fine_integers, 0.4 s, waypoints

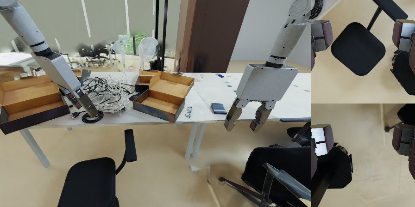R 497 -415 203, 1 0 -100, -7 -100 0, 101. L 584 298 229, 22 -16 -96, -60 -80 -1, 102. Base. Camera 54 -5 609, 84 -4 -54, -2 -100 3
49651,-41505,20285,-31375,1166,-84,10100,58427,29785,22882,28752,-9680,4086,10200,0,0,0

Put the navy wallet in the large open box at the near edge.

49632,-41536,20293,-31348,1183,-144,10100,58512,29818,22899,28749,-9686,4090,10200,1944,-327,-43
